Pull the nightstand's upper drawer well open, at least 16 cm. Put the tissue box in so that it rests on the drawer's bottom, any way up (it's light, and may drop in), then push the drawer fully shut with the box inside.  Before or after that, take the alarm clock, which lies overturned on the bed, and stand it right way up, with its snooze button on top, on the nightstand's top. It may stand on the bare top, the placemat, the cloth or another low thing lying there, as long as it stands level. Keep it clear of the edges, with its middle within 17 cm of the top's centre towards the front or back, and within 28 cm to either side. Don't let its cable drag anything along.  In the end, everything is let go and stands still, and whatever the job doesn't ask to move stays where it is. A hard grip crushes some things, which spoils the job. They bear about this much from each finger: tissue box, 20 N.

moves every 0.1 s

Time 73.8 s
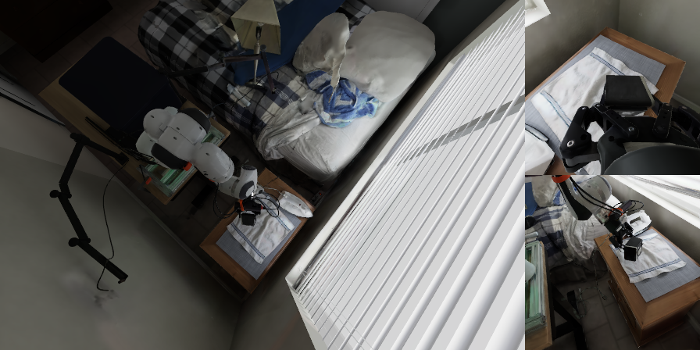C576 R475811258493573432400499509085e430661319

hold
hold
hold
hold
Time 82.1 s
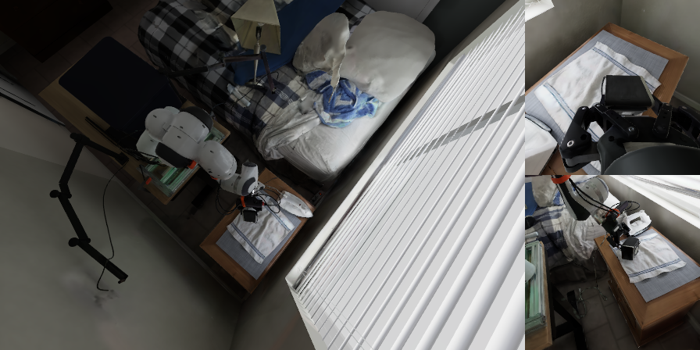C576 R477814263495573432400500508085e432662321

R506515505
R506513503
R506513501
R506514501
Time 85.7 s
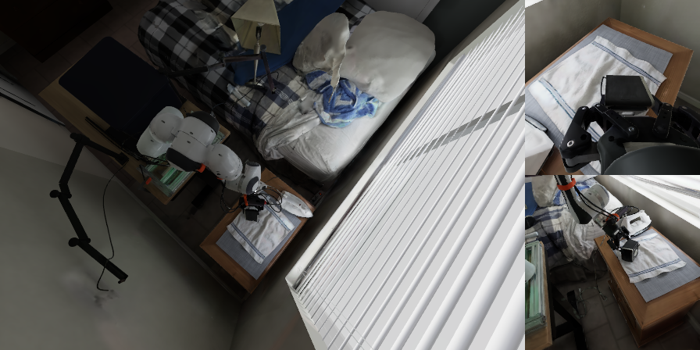C576 R479820265493572431400499510085e437667319

hold
hold
hold
hold
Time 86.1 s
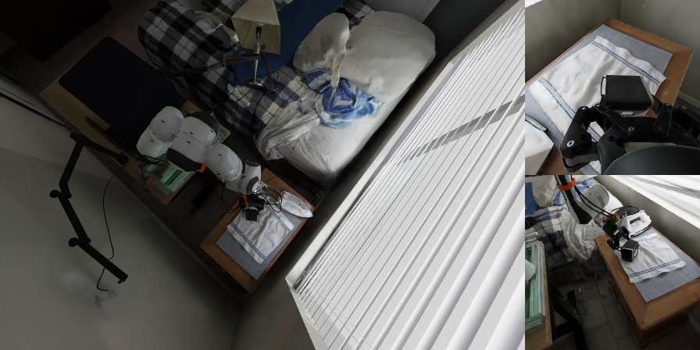C576 R479820265493572431400499510085e437667319

hold
hold
hold
hold
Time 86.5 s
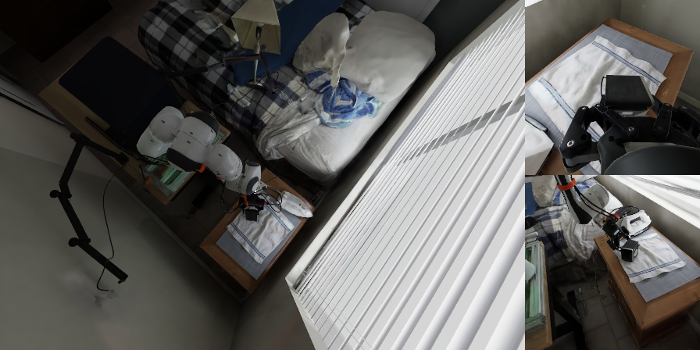C576 R479820265493572431400499510085e437667319

hold
hold
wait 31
R499500501500500501514
hold
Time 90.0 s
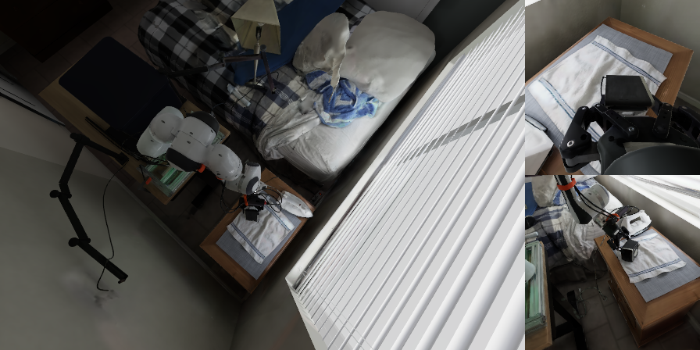C576 R479820265493572431400499509085e437667319

hold
hold
R502497500
R504496499
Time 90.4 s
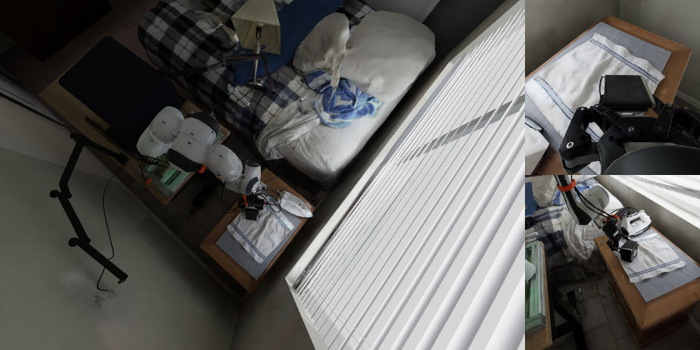C576 R478822265492573432401498510088e437668319

R504495499
R504495499
R504495499
R504495499
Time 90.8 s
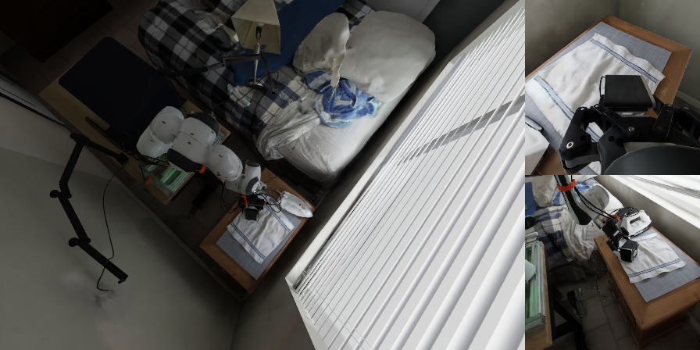C576 R478822265492573432401498510088e437668319

R504495499499495499500
R504496499499491499500
R504497499499488499500
R502498500500486499500
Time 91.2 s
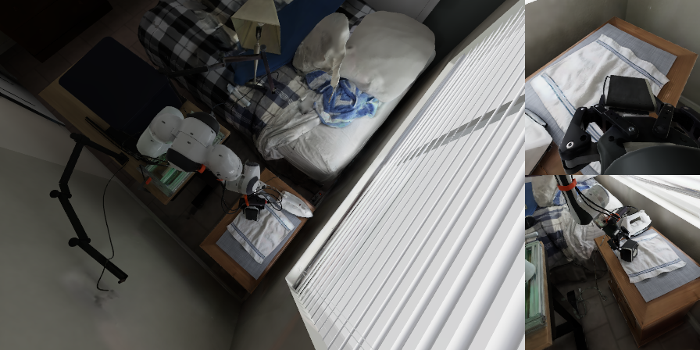C576 R480821265497572431400497502088e437668319

R499499501500490499500
R496498501500494498500
R495498501501498498500
R495498501
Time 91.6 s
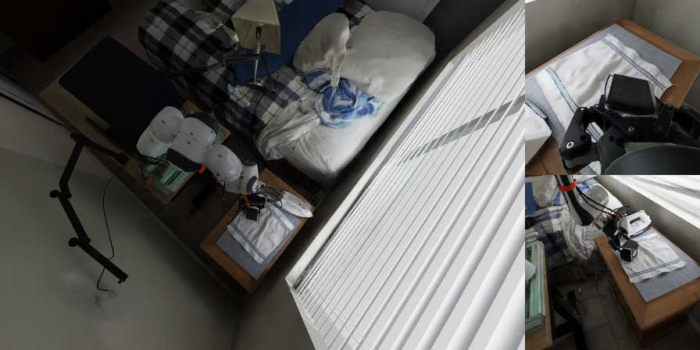C576 R481821265500572431400496496088e437667319

R495498501
R495498501
R495498500
R496499500
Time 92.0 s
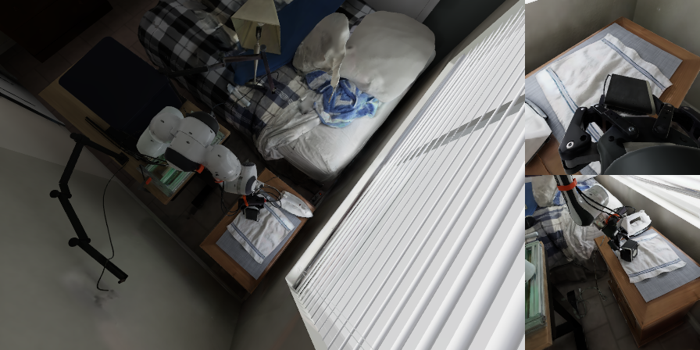C576 R480821265502573431400498495088e436667319

R498499500
hold
hold
hold
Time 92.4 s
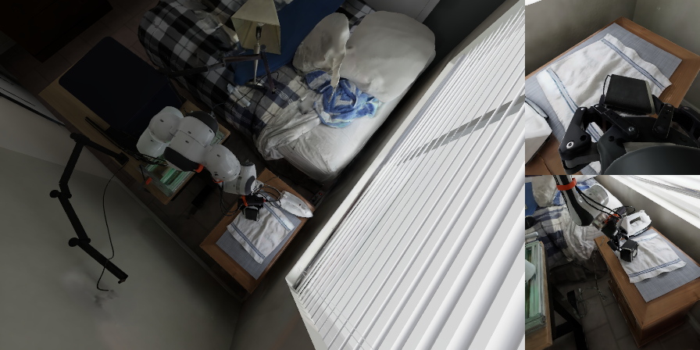C576 R479820265502573431400499495088e436666319

R501495501
R500490502
R500484504
R500479506
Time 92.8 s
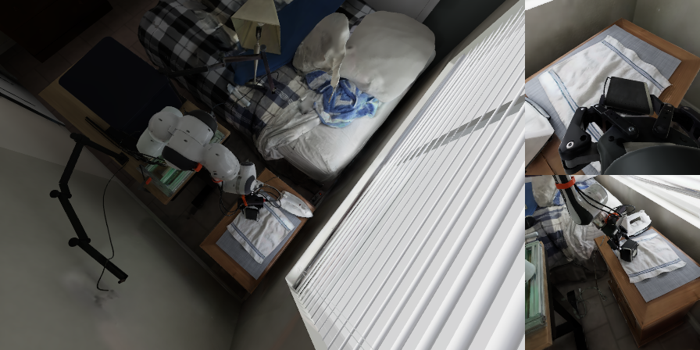C576 R480819265503573431400499495088e435665320

R500475508
R499472510
R499471511509500502500
R499472511517500502500
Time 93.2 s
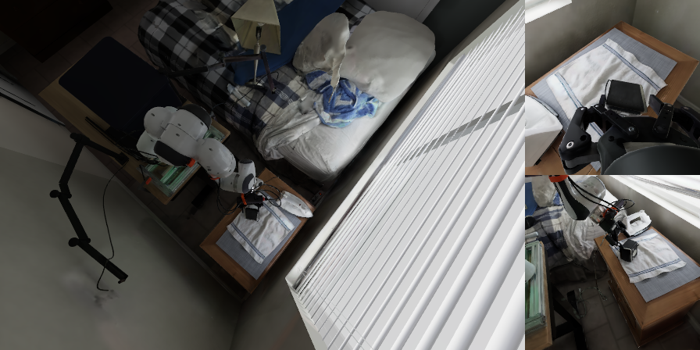C576 R480812268503575434400501496088e430659322

R499476507523500502500
R498479499525500502500
R497485495526500502500
R498490495526500502500
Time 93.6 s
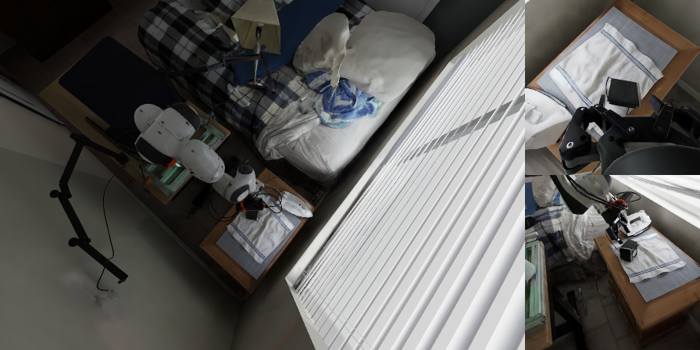C576 R480806268502588452400501498088e422654320

R500495495526499502500
R502498497527498501500
R503501498527498501500
R503502498528498500500
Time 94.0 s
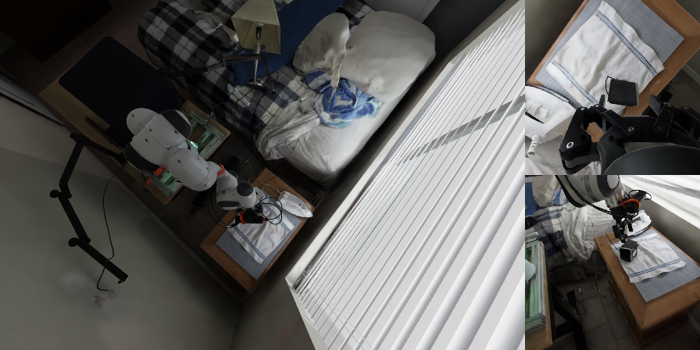C576 R479803265501598479400501501088e414654313

R502505497528498500500
R505508497529497500500
R509511497530498500500
R514513497531498499500
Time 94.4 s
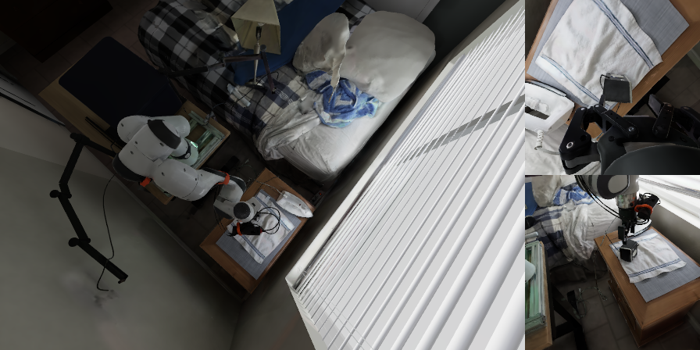C576 R475803263499600503400499502088e406656305

R517514498532498498500
R519514498533499497500
R520513499534499496500
R521512498534500495500
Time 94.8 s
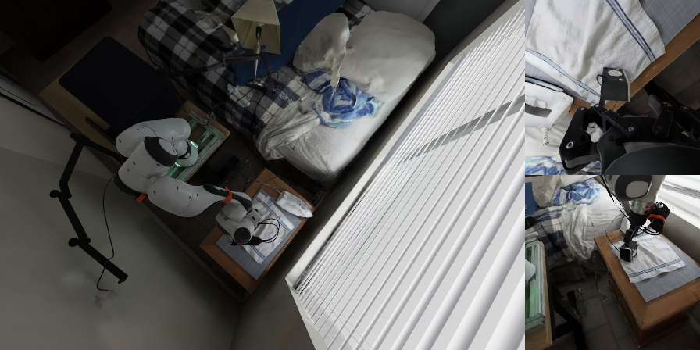C576 R475804261497597526400496502088e402663295

R522511498535500495500
R523510498535500494500
R524509499535500494500
R524509499535501493500
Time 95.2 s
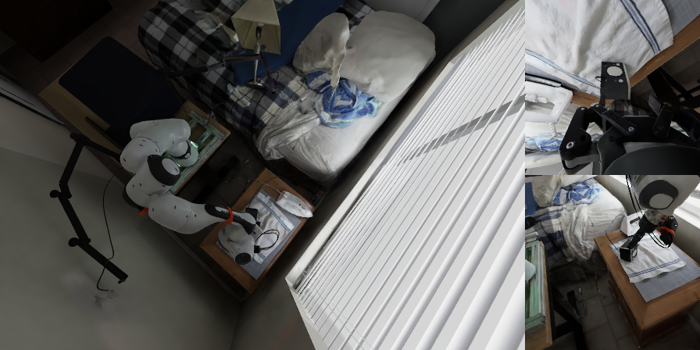C576 R475807260497584554400494503088e401677283

R523507500527500493500
R522506501519500492500
R521503503513500493500
R519498506509499493500
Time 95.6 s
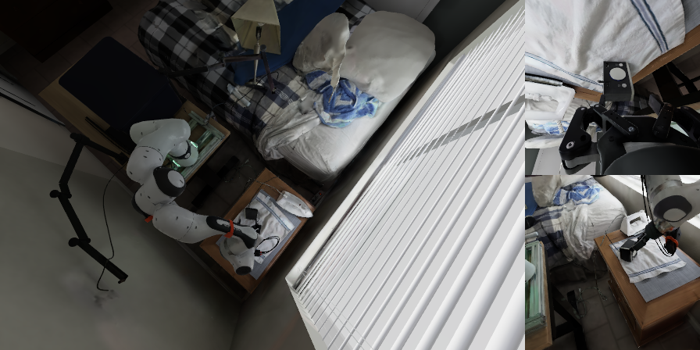C576 R476810258498577564400495504088e402688278

R517495507508499494500
R515494508507499494500
R512497505506499495500
R507500502504499497500
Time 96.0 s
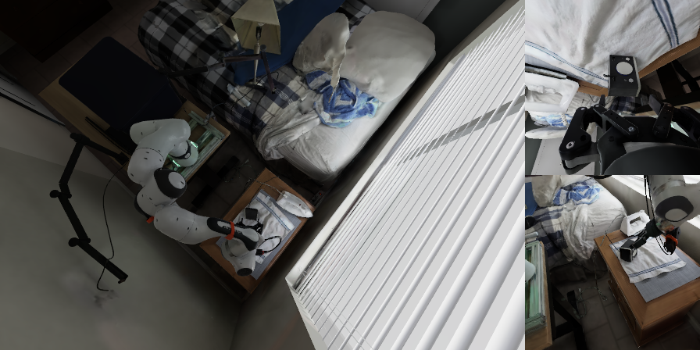C576 R479808260501573568400498503088e402690277

R504502500
R502502500
hold
hold
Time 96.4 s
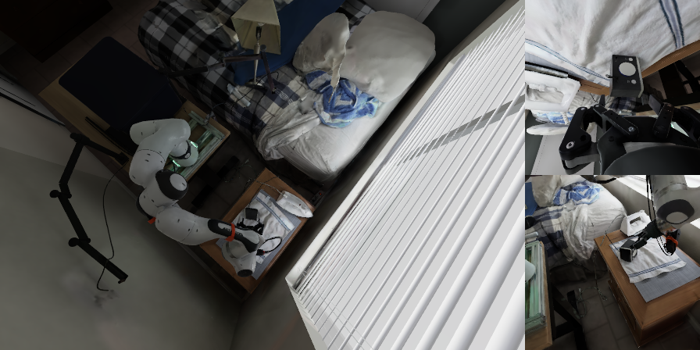C576 R481809260502571570400500503088e403693277

hold
R498499500
R497499500
R497499500
R497499500
R497499500
R497499500
R497499500
R497499500
R497499500
R497500500
R497500501
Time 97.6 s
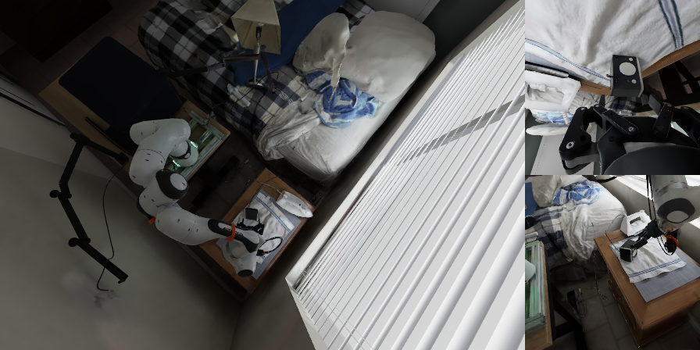C576 R481808259502572570400500503088e403693277

R498501501
R499501502
hold
hold
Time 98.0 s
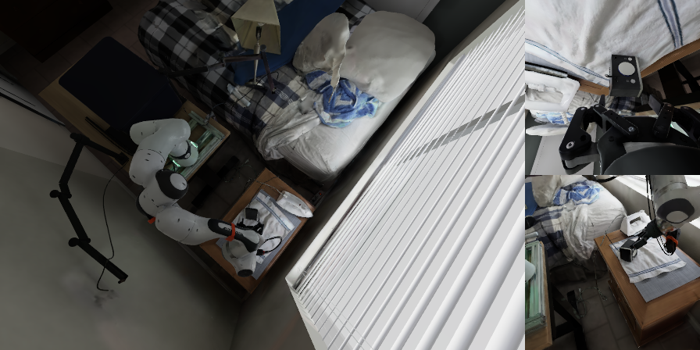C576 R480808260501572570400500502088e403692277

hold
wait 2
R499504504499506500500
R497507508499511500500
R497514511500511499500
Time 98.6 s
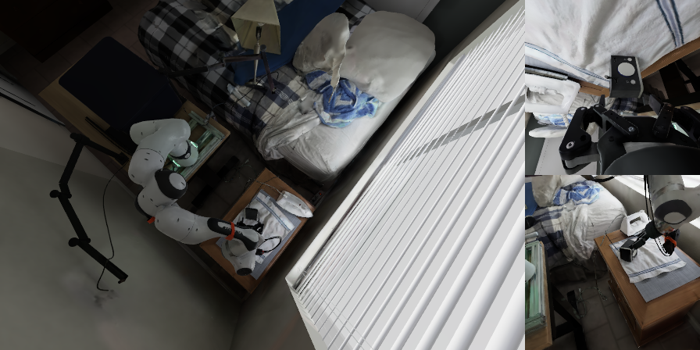C576 R480809260503572569400499505088e402691277

R497518513500508499500
R499514509501505499500
R502515509500503498500
R505514507500503498500
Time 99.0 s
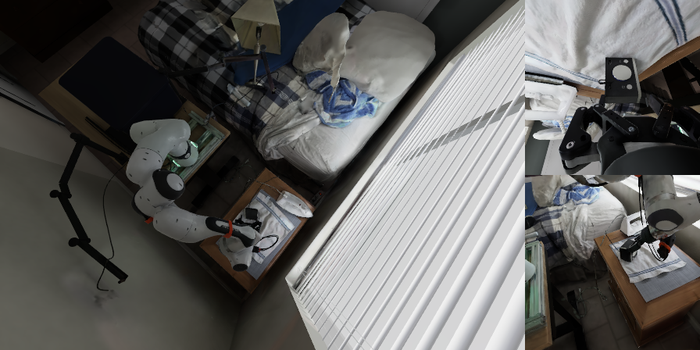C576 R478814264505572569401498510088e400691277

R506515506500503498500
R506512504501502498500
R506512504501502498500
R507513503501502498500
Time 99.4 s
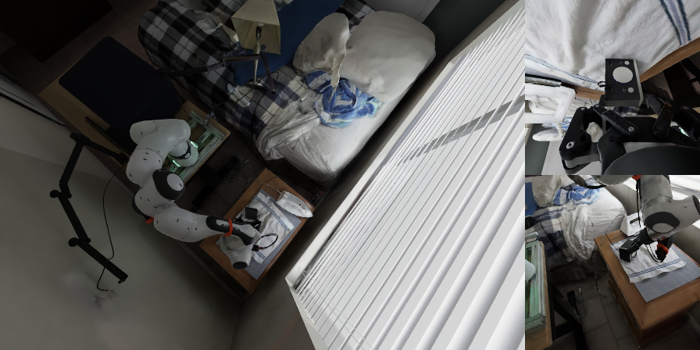C576 R477816265506572569401498510088e400691276

R507515503501502498500
R507517504501502498500
R507517504500502498500
R508516503
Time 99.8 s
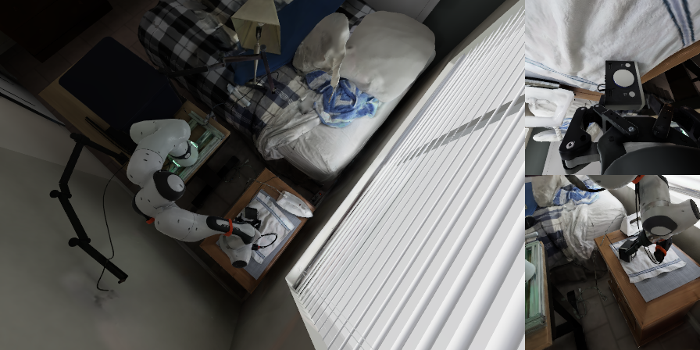C576 R477819266506572569401498511088e400692276

R508513502
R508510501
R508508499
R508507499
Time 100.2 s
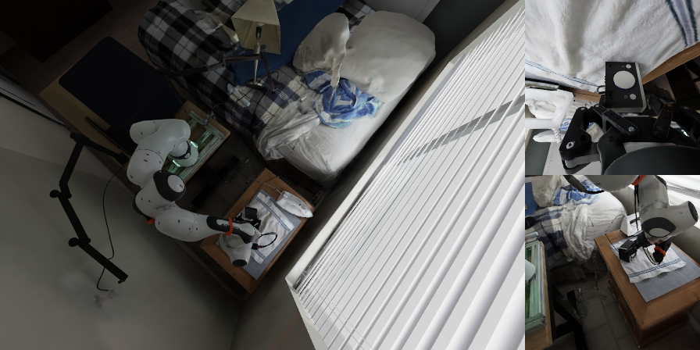C576 R477820267506572569401498511088e400692276

R508507499
R508507499
R507507499
R506505499
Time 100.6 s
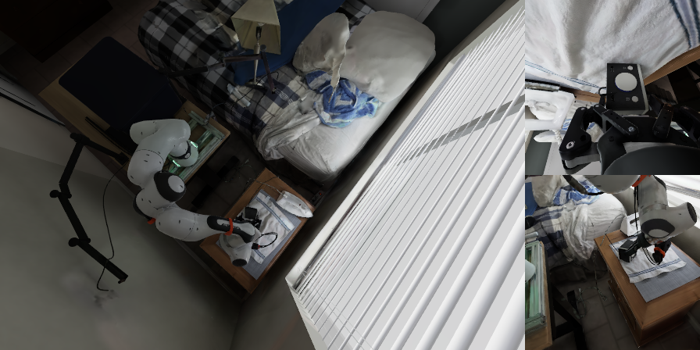C576 R478821267507572569401499512088e400693276

R505503499
R504500497
R503499497
R502498497
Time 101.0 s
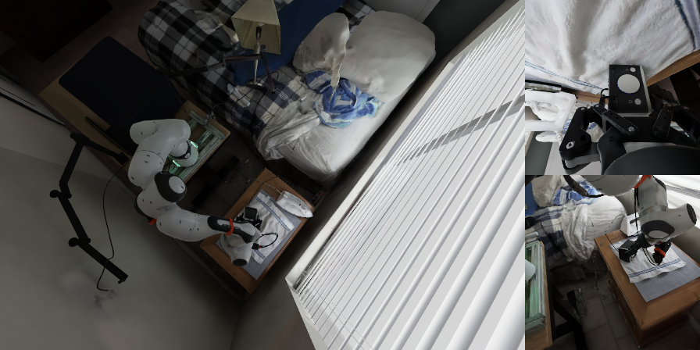C576 R479822267508572569401499513088e401694275

hold
hold
R498499501
R498499502
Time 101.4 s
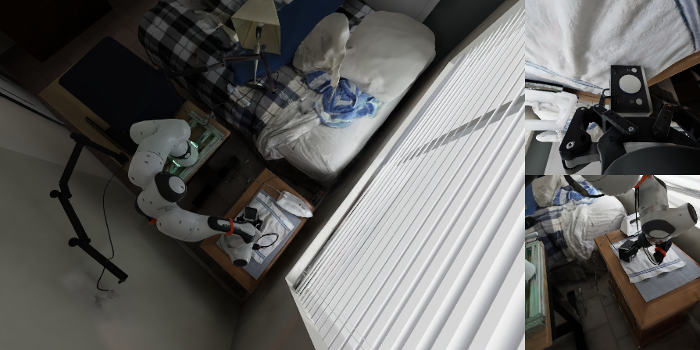C576 R479822266508573568401500512088e401695275

R498499502
R498499502
R498499501
R499499501
R499499500
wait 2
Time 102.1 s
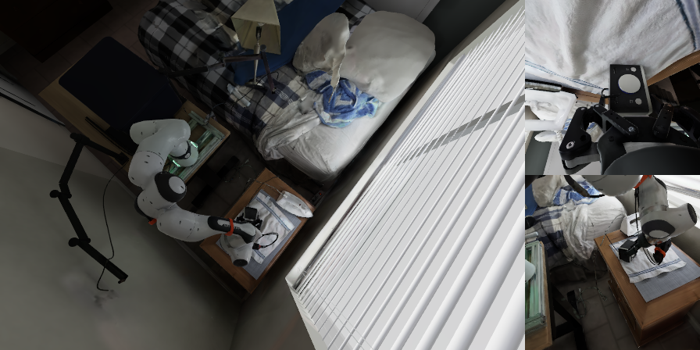C576 R479822267508572569401499512088e401695275

R499499499501500500460
R500499500501500500460
R500499500500500499460
R501500500500500499460
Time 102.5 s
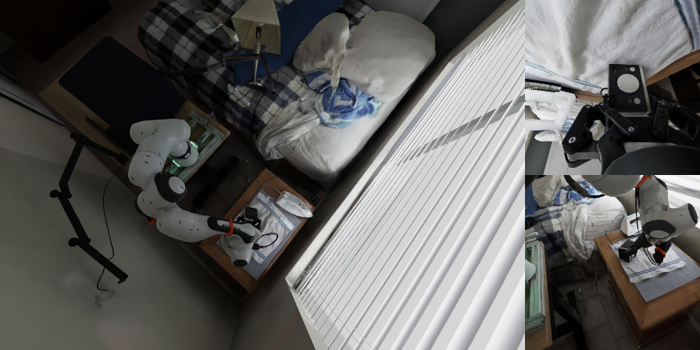C576 R479821267508572569401499512076e400695275

R501500500500500499460
R501500500500500499460
hold
hold
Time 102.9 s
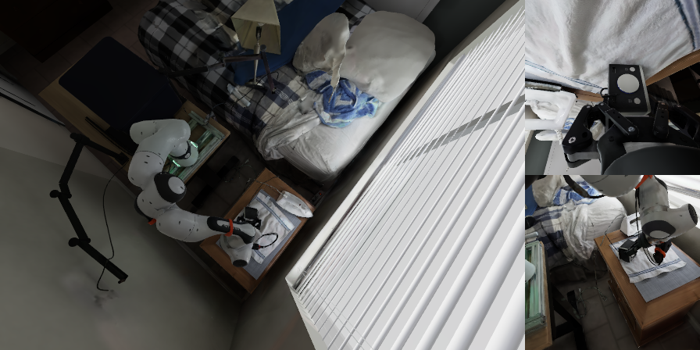C576 R479821267508572569401499512076e400695275

hold
hold
R500493499496500500490
R500486498493500501490
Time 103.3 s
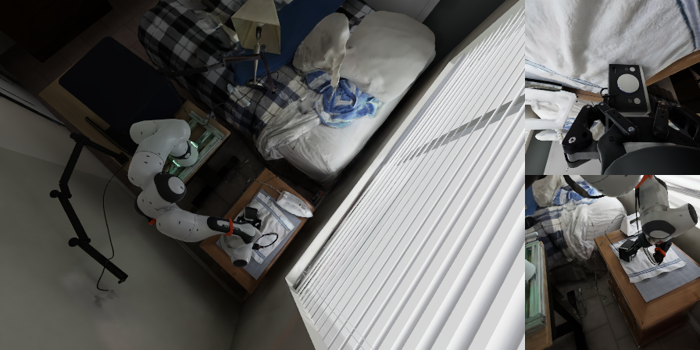C576 R480821266509572569401500512076e400694275

R499483498487501502490
R495479499481501504490
R491481501477501507490
R488484503475501508490
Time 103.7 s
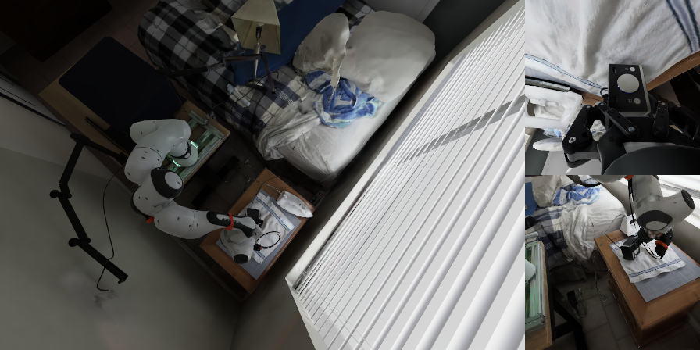C576 R482819264509582557401503512076e400687278

R486487503474502508490
R486491503473502508490
R484494501472503509490
R483495499472503509490
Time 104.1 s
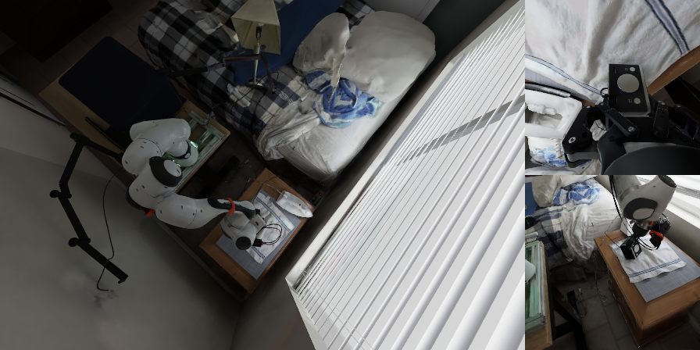C576 R482818264506593536401501513076e403677284

R484494497472503508490
R485493496472503507490
R486492495472503506490
R487492494472504506490
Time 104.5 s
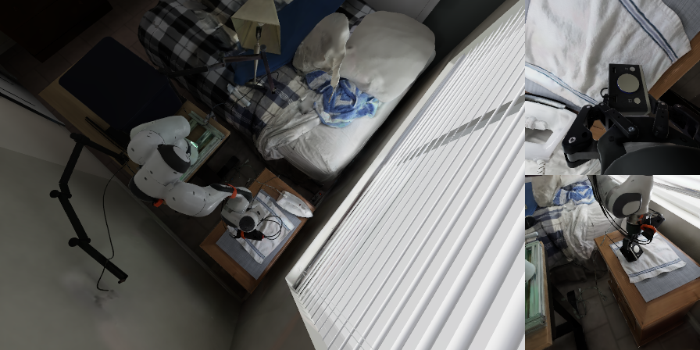C576 R481821264500599512401498513076e412670293

R489491494473504505490
R491490494473504504490
R492490494473504503490e544482556
R492490494473504503490
